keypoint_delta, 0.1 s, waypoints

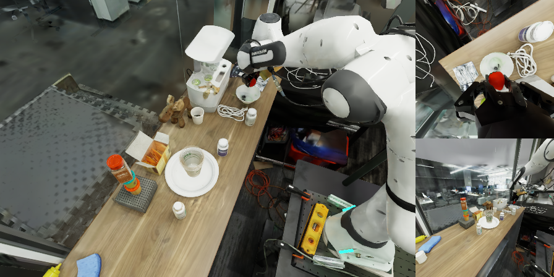R 207 711 821, 1 98 19, -77 13 -63, 40. Camera 835, 0 82 57, 100 0 0

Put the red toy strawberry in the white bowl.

R501534496468504475529494525
